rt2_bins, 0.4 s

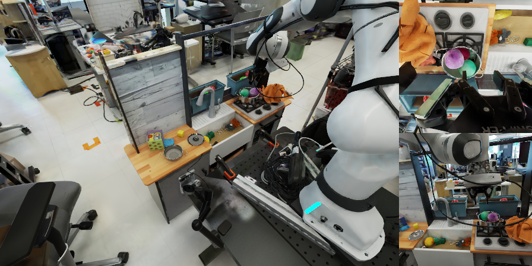R 651 -357 216, 23 -2 -97, -5 100 -3, 56. Camera -15 472 781, 60 -40 -70, -56 -83 -1

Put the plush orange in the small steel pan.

0 127 165 128 145 131 110 94
